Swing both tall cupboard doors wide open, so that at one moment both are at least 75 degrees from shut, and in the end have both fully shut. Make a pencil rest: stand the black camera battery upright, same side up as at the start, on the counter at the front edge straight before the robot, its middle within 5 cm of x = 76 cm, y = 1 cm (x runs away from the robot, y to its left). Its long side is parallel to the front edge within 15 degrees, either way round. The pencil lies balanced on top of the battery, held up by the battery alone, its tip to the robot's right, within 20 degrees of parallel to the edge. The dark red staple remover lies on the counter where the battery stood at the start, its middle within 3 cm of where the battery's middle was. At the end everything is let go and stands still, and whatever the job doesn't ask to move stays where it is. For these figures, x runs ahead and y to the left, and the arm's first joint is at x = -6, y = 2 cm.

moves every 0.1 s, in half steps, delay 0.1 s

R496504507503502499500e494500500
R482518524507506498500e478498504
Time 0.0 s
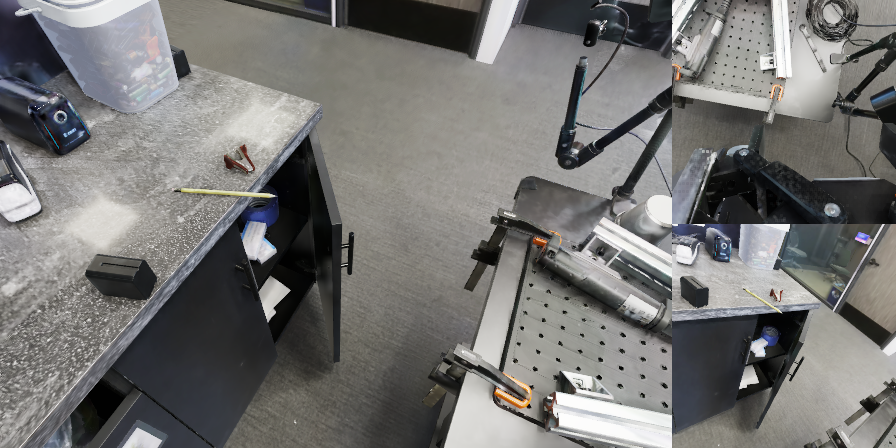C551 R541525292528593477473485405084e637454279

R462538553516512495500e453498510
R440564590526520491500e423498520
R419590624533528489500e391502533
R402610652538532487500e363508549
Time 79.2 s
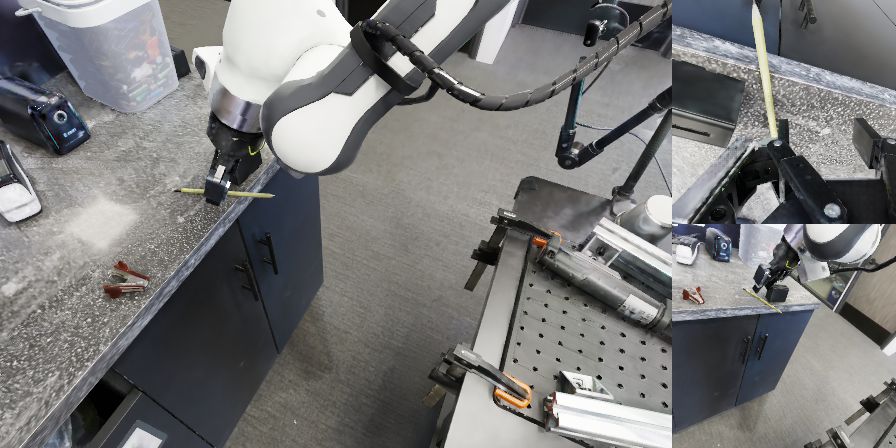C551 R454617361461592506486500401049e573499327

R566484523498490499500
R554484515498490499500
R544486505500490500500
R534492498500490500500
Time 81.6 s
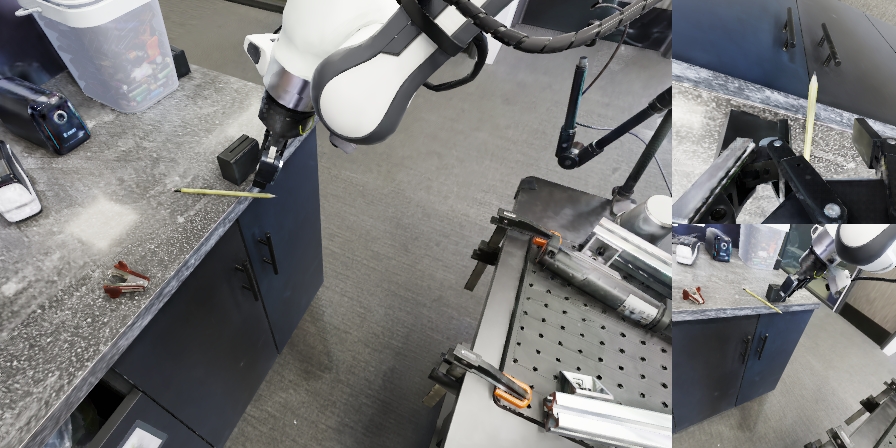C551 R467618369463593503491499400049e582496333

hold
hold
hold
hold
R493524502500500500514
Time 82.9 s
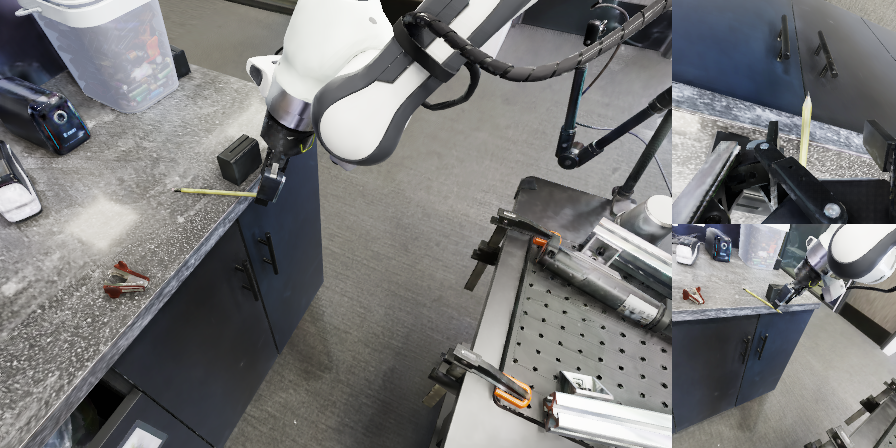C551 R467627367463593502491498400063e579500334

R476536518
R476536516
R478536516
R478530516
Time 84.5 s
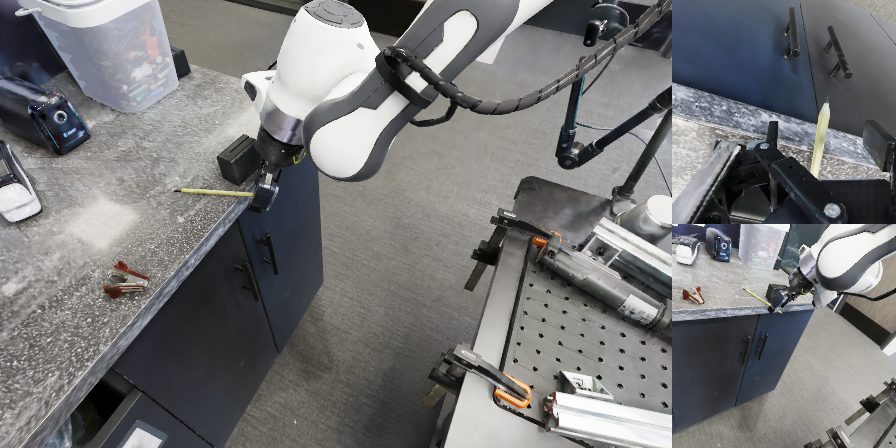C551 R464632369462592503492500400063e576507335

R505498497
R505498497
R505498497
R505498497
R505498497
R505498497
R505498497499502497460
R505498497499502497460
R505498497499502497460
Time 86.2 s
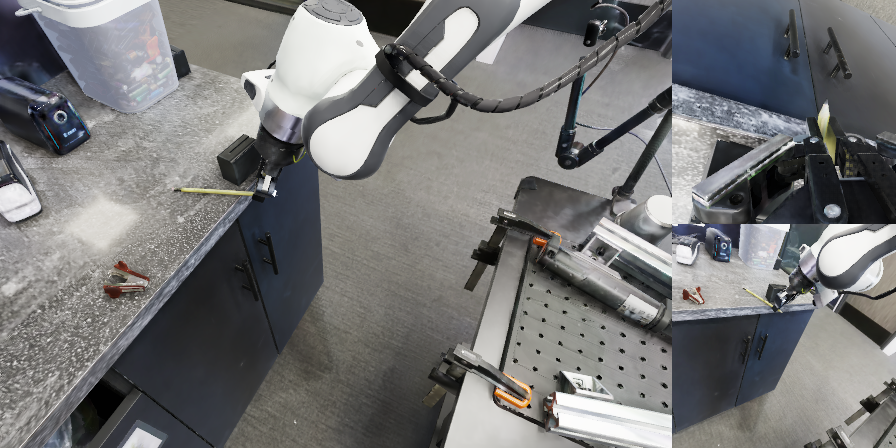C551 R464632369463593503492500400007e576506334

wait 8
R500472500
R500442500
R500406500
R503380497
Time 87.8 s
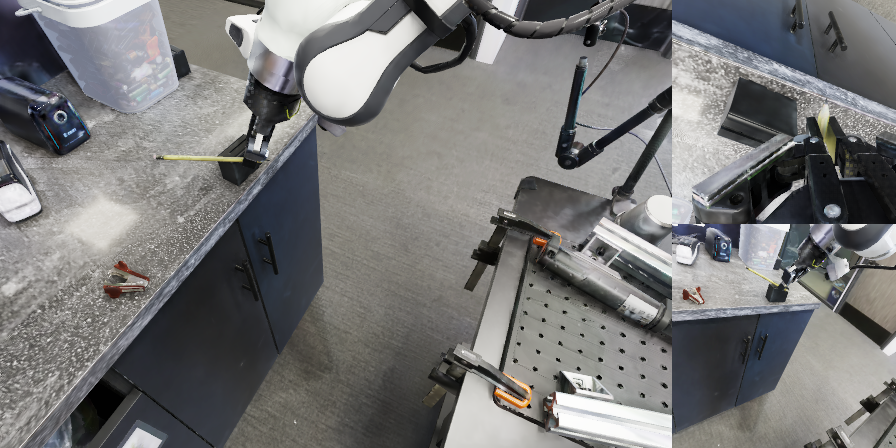C551 R464610373463593502504504400007e584495335

R499498544505442506493
R487508548504440508493
R473512552505440510493
R468514557505440512493
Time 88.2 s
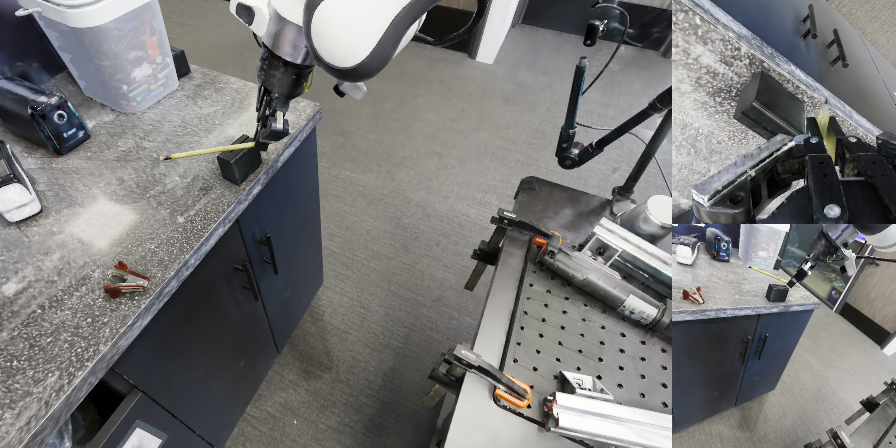C551 R467609377464593495529506404007e588497340

R464514560505440512493
R464514562504440514493
R465512565504440514493
R467512565504442514493
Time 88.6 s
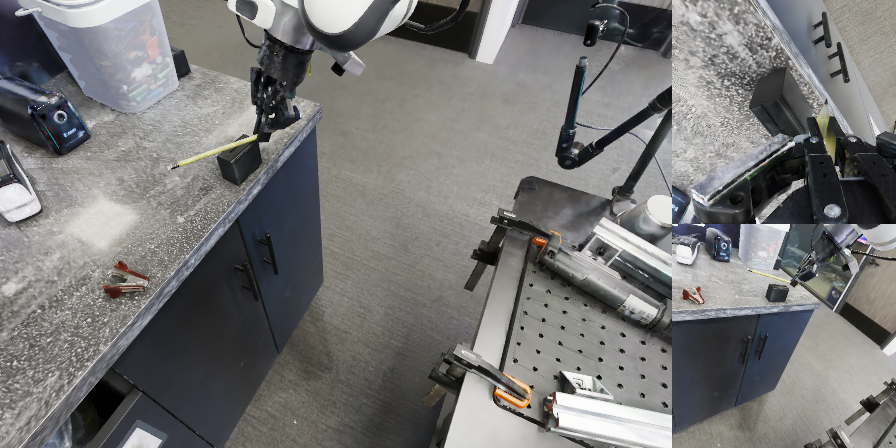C551 R467609384465593487558510419007e590506346

R468512563504446514493
R469512559502452513493
R469512553502458513493
R472512544500472513493
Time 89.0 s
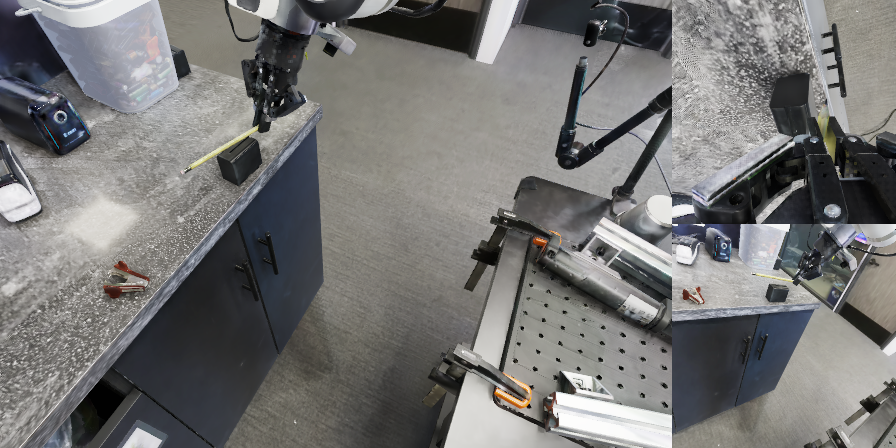C551 R466609390467593482573513433007e589513348

R474514538500476513493
R475514534501476511493
R475512534501476511493
R476510537501476511493
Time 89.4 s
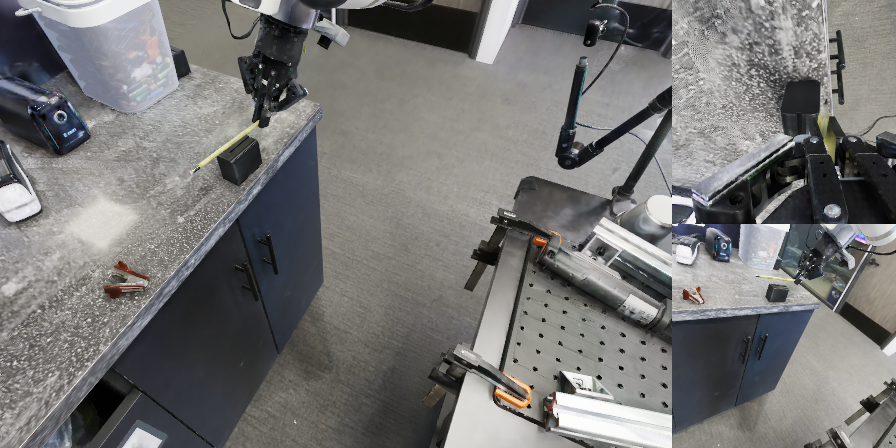C551 R465610393468593479580515442007e587518349

R478512537501476511493
R479512533499482510493
R481514528499488510493
R481514521497494510493
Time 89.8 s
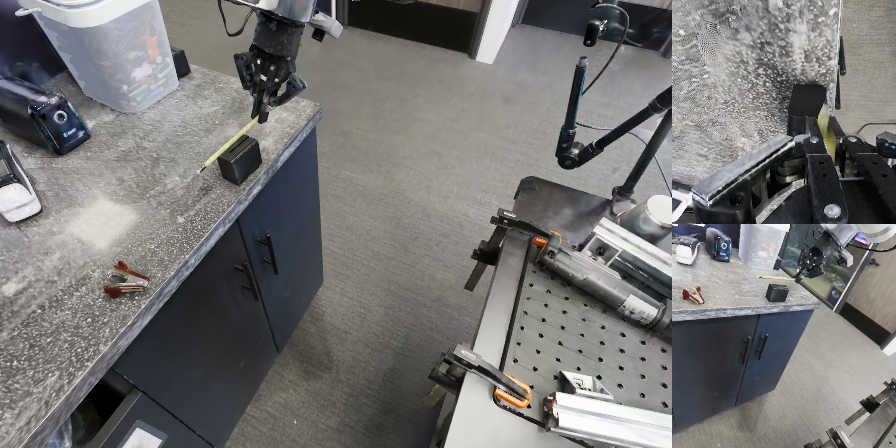C551 R464610395469592478585516450007e585522348

R484514518497496510493
R484512516498496508493
R486510517498496508493
R488508519500498508493
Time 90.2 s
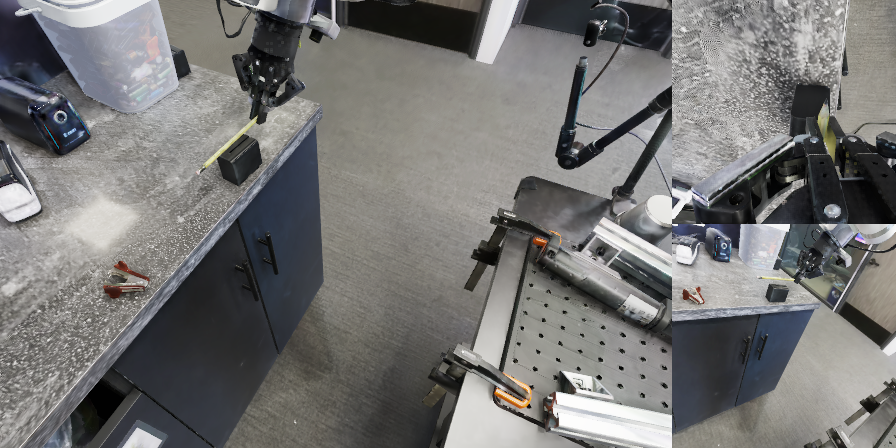C551 R463611395469592476586516452007e584525348

R491502522500500506493
R495496522
R497490518
R497488510
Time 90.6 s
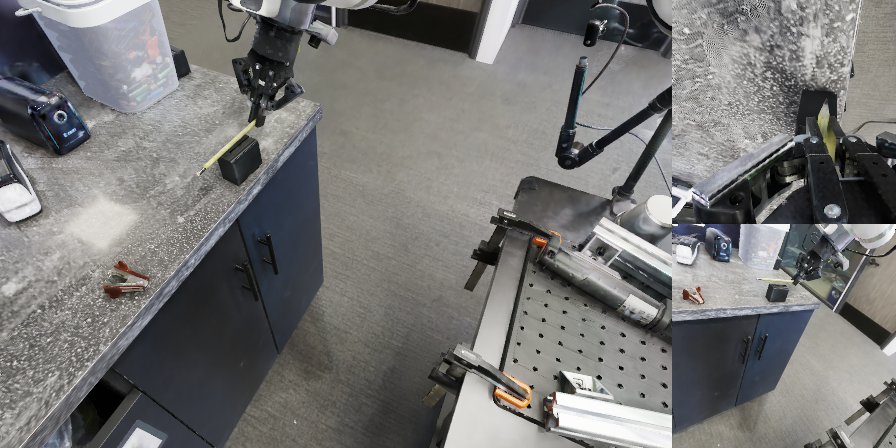C551 R462613397466591475585518451007e583528348

R497490501
R499496496
R501500496
R505500497
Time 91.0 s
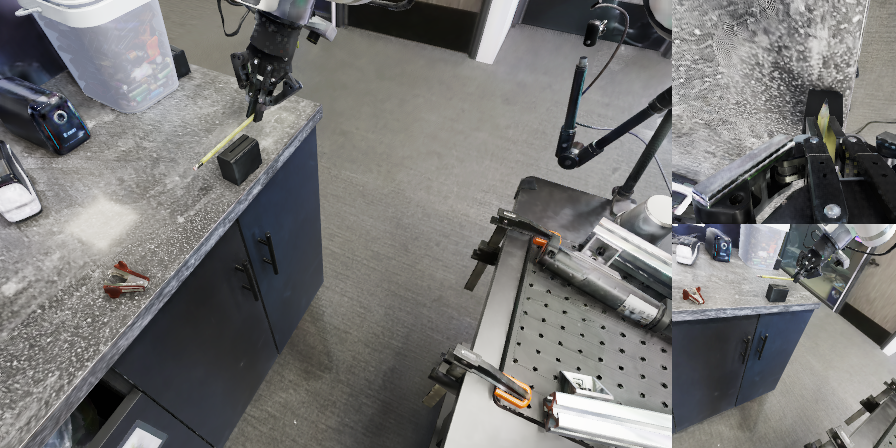C551 R462611397466591476585519451007e582528347

R506500500
R506500500
R506500500
R506500500
R506500500
R506500500
R504500499
R505500497
R503500497
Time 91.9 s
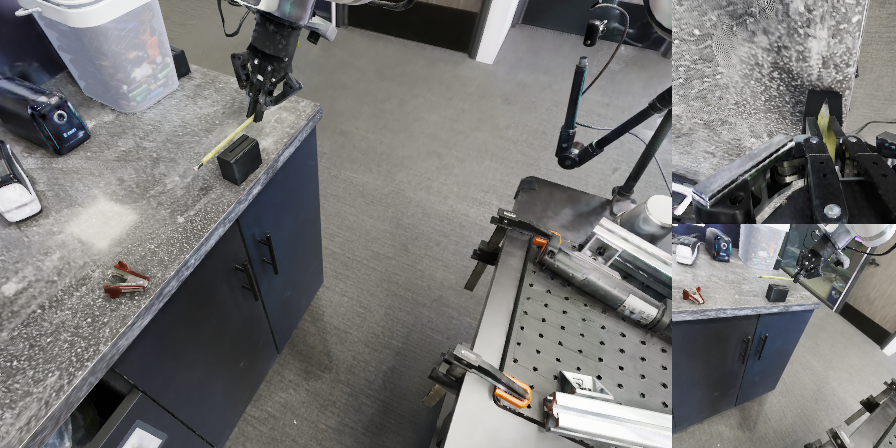C551 R462611397466591476585519451007e583528348

hold
hold
hold
hold
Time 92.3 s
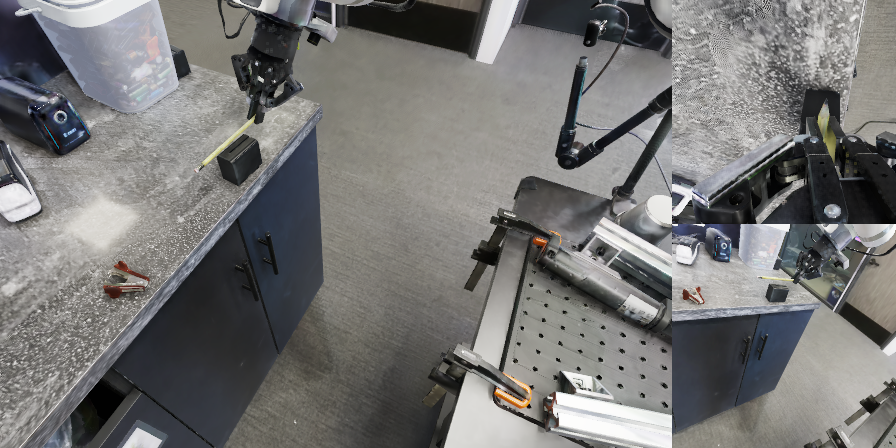C551 R462612397466591475586519452007e583528348

hold
hold
hold
hold
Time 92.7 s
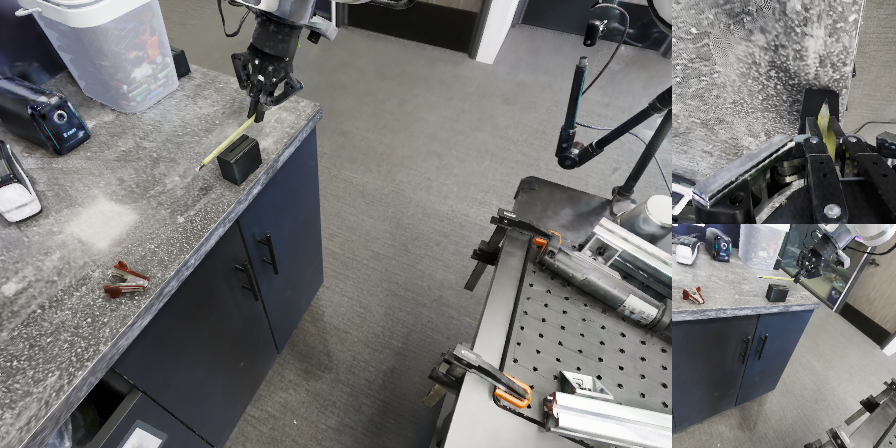C551 R463611397467591476586518451007e583527348

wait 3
R499510504499504502493
R500516506499506502493
R502522507499508502493
R503518505499506502493
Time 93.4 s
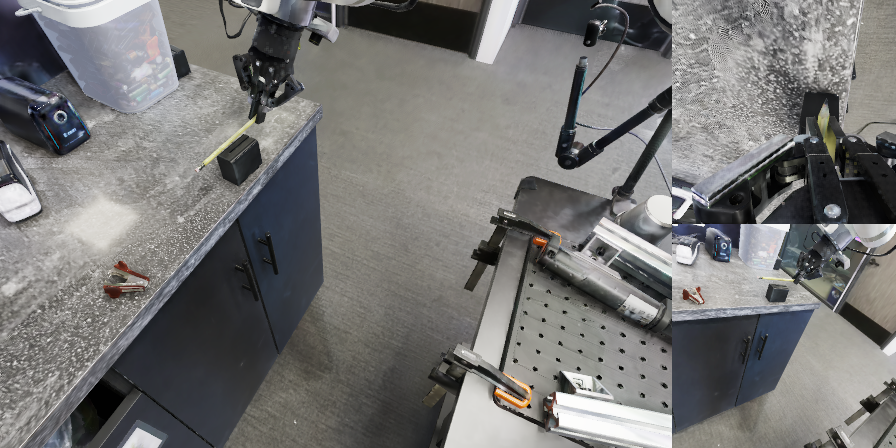C551 R463613398466591477584518449007e583527348

R501518504
R499518502499504502493
R497516501
R496516501
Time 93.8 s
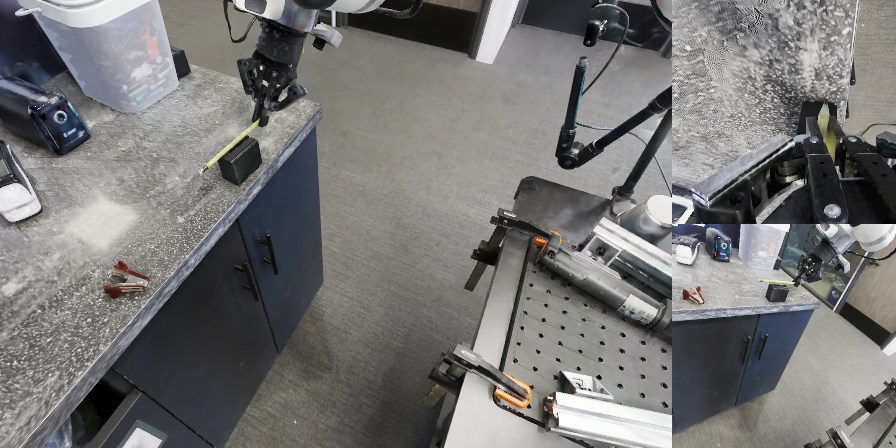C551 R464615398466591477584518448007e584527348

R494518500
R494514500
R491512501
R491510501
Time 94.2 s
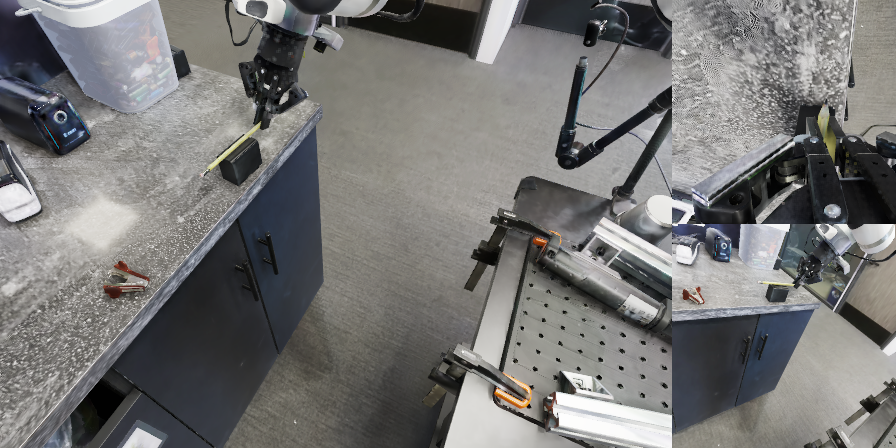C551 R464616398467592478584518448007e584528349

R491510501
R491508501
R491508501
R492508500
R492506500
R494504500
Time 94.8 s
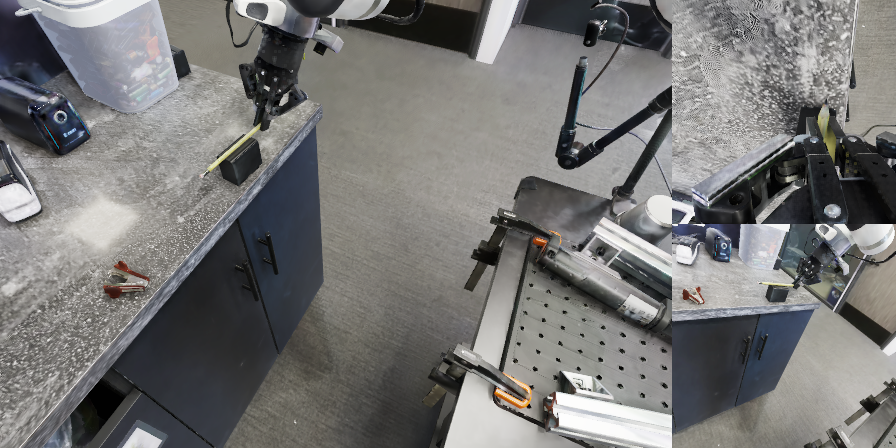C551 R464617398466591478583518448007e584528349

R494500500
R494498500
R494498500
R496498501
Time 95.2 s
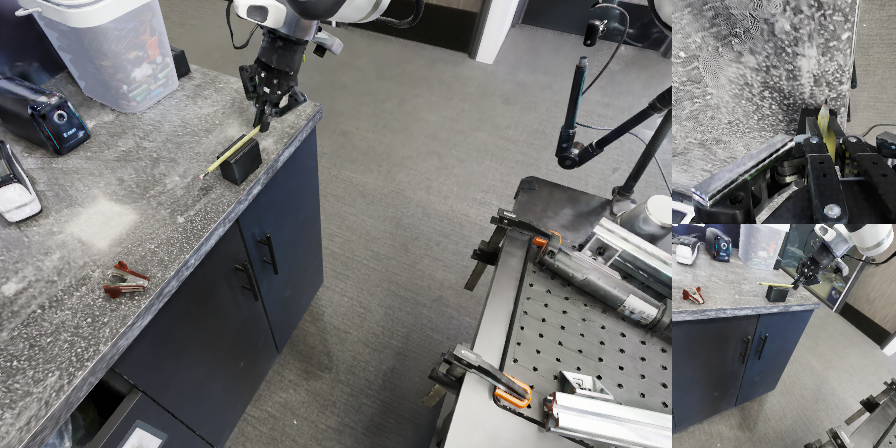C551 R463617398465591477583518447007e584529349

R497498503
hold
hold
hold
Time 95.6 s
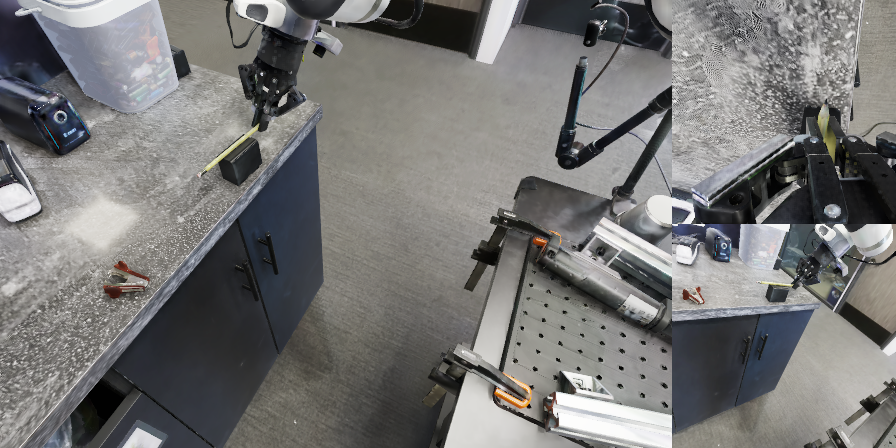C551 R463617399465591477582519447007e584529349

hold
hold
R503500499501498498517
R503500499501498498517
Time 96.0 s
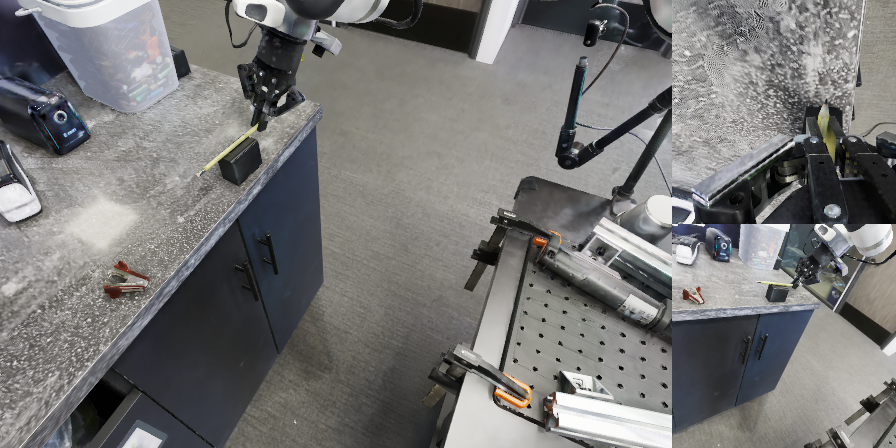C551 R463617398465591478583519447012e583529348

R504500499501498498515
R504500499500500500507
hold
hold
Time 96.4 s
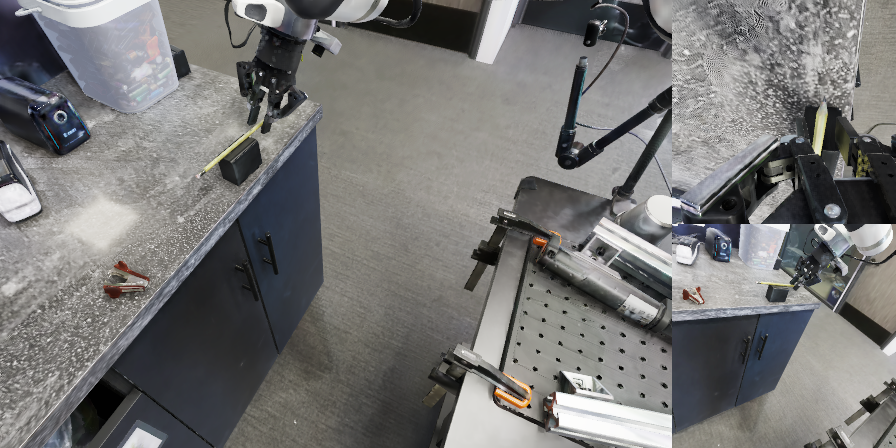C551 R463617398465591478583519447024e583529348

hold
hold
hold
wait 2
R501478496
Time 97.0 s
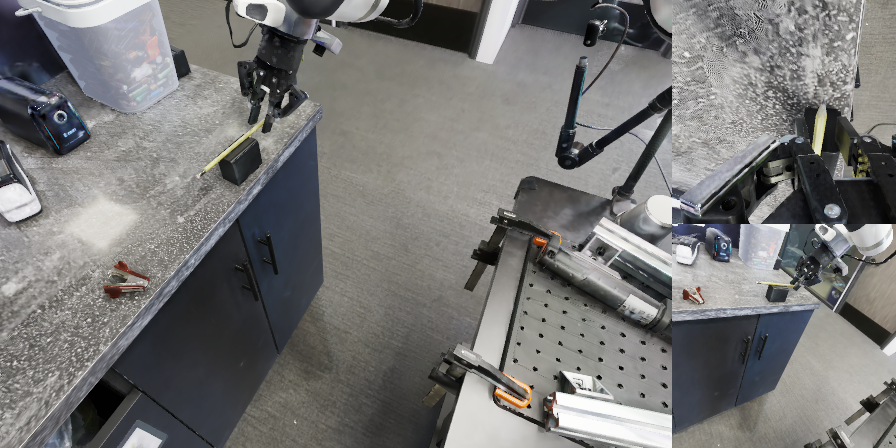C551 R463617399465591477583519447024e584529349

R501456498
R517426507
R537404516
R555402519499500497540
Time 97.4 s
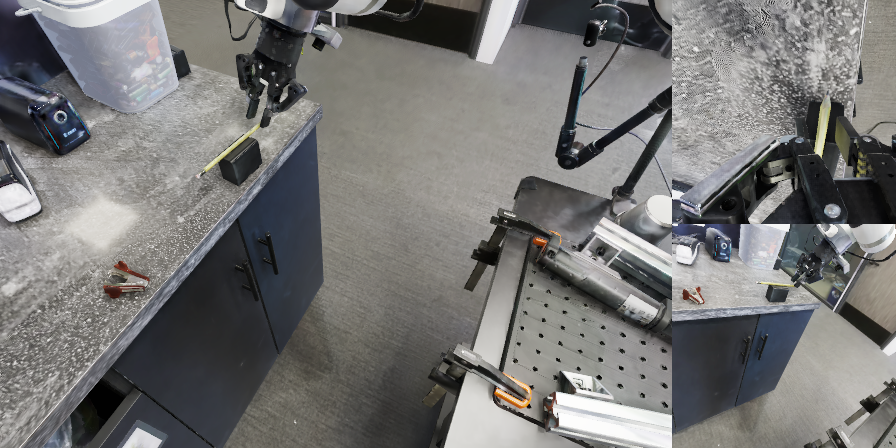C551 R463611400463590478582521447024e586526349

R566410516499498496540
R553440504497498495540
R537466490497498495540
R519486481495498494538
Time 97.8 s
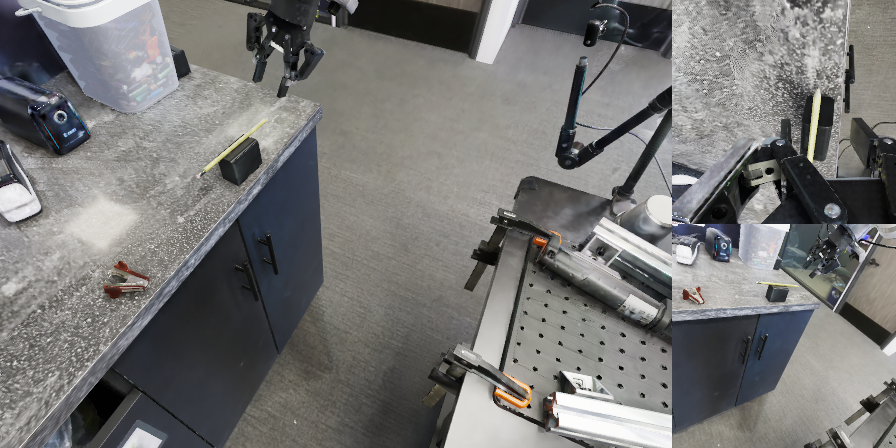C551 R470600405464591479582521447059e591518352

R508494480495498496529
R505494483497500497520
R504490487497500497511
R505488491
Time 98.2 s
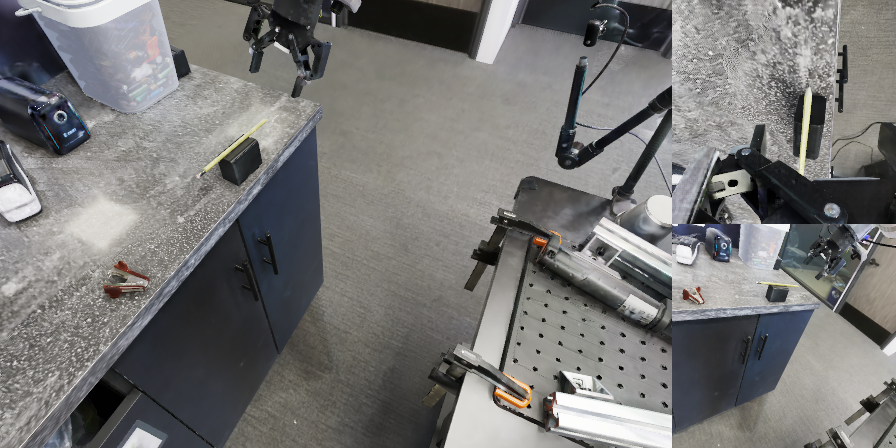C551 R471601403464591478583520448084e592517352

R506490495
R504494499
R504500501
R504504501
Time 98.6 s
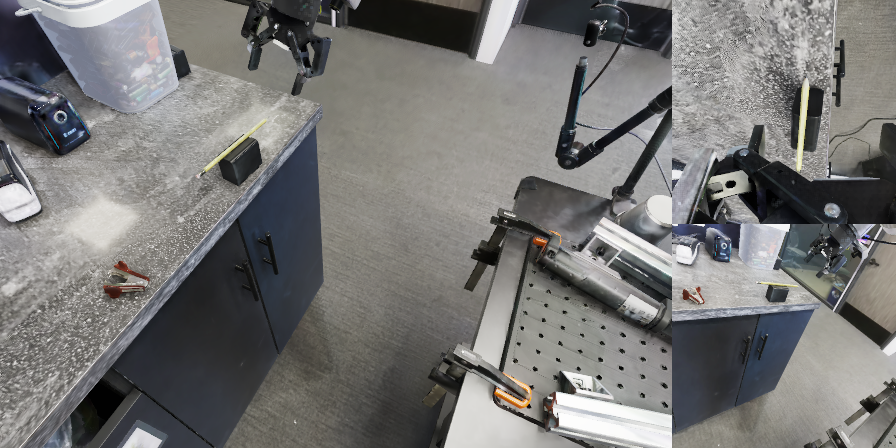C551 R471599402465591477583519448084e592516352

R501504503
R499504502
hold
hold
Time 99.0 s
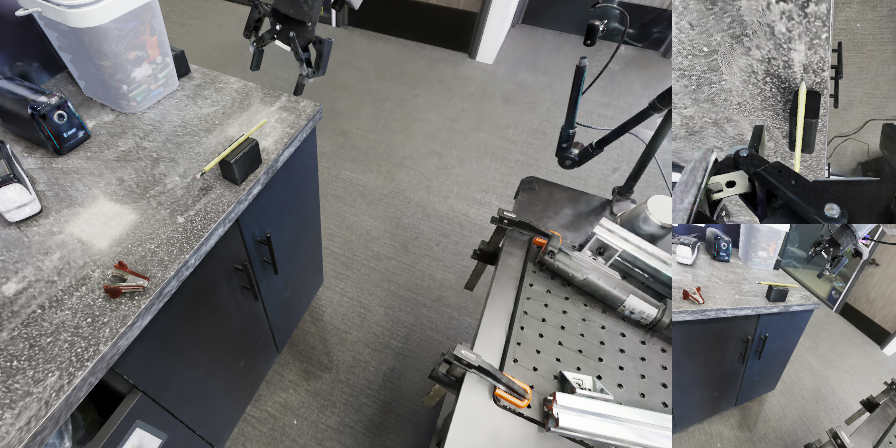C551 R472600403466591477583518448084e592516352

hold
hold
hold
hold
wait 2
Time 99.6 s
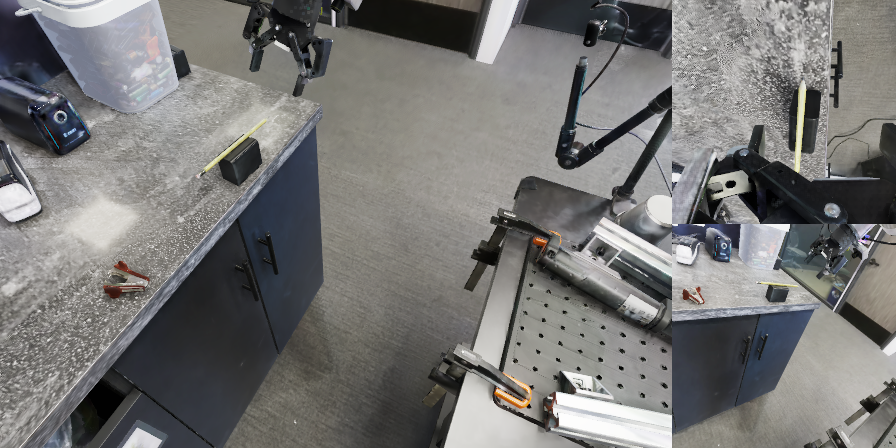C551 R471600402466591477583518447084e592516352

hold
hold
hold
hold
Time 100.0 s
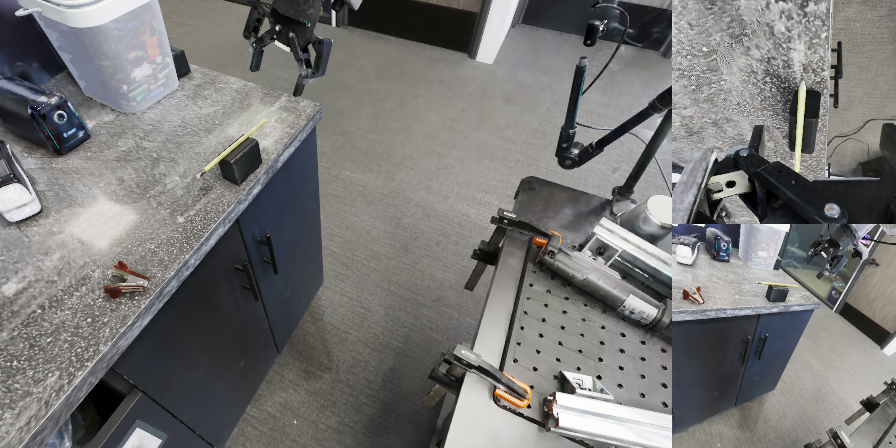C551 R471600402466591477583518447084e592516352

hold
hold
hold
hold
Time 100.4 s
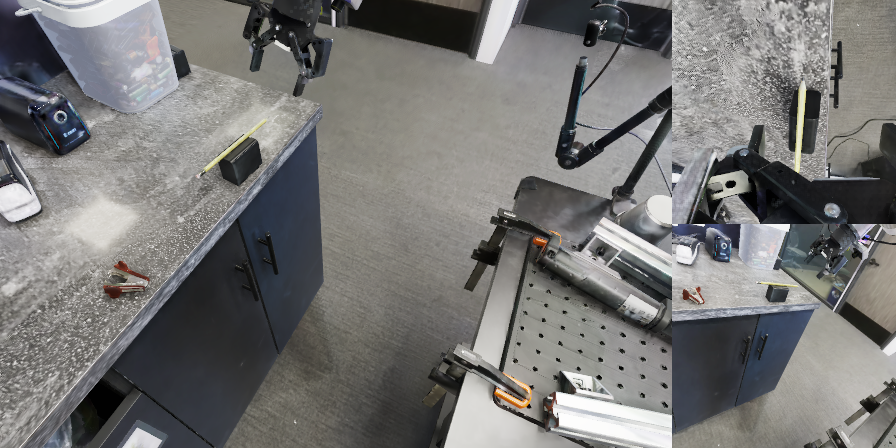C551 R471600402466591477583518447084e592516351

hold
hold
hold
hold
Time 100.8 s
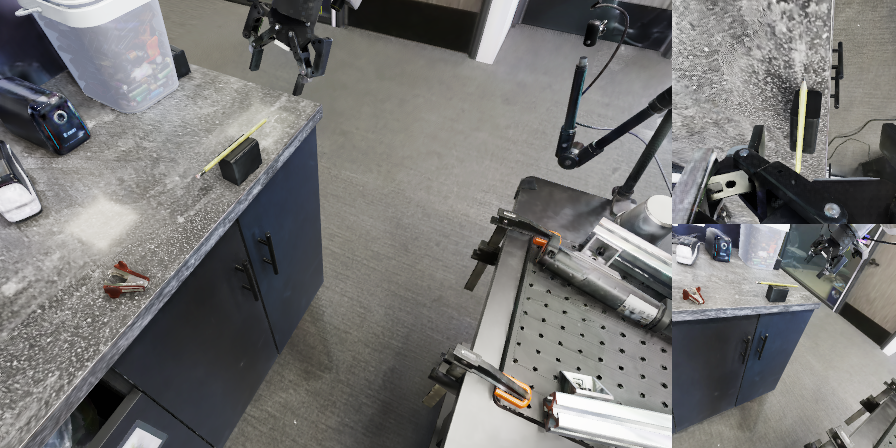C551 R471600403466591478583518447084e592516351

done
